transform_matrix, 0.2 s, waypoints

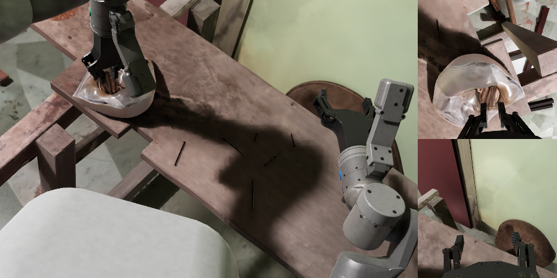R 568 -234 176, 95 13 -30, 13 -99 -1, 72. L 553 178 61, 0 0 -100, -73 68 0, 17. Camera -5 -7 876, 52 -3 -86, 24 -96 17
right matrix: 0.295 0.133 0.946 0.568 0.027 -0.991 0.131 -0.234 0.955 -0.013 -0.296 0.176; gripper: 0.072
left matrix: -0.684 -0.729 -0.002 0.553 -0.729 0.684 -0.001 0.178 0.001 0.001 -1.000 0.061; gripper: 0.017

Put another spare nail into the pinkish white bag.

left matrix: -0.680 -0.733 0.004 0.551 -0.733 0.680 -0.004 0.147 0.000 -0.005 -1.000 0.081; gripper: 0.018
